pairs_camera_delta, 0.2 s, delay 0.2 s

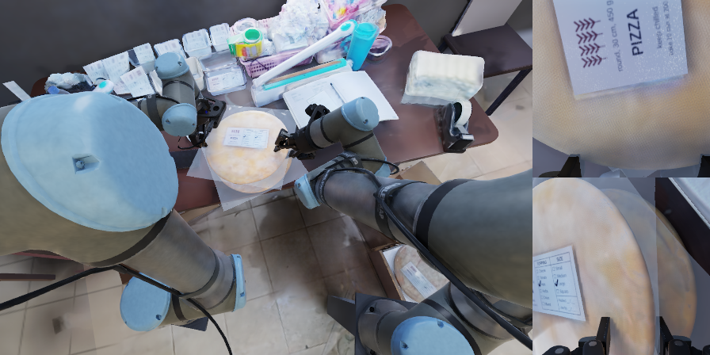R 52 -84 769, -50 17 85, 80 45 39, 40. L -197 -145 843, 11 41 91, -31 88 -36, 88. Camera 760, -8 -40 -91

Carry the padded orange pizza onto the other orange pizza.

R: position x=+5 y=+9 z=+20 rotation rx=+0.5 ry=-0.3 rz=+0.3 grip=-1 | L: position x=+13 y=+10 z=+22 rotation rx=-0.1 ry=+0.7 rz=+0.5
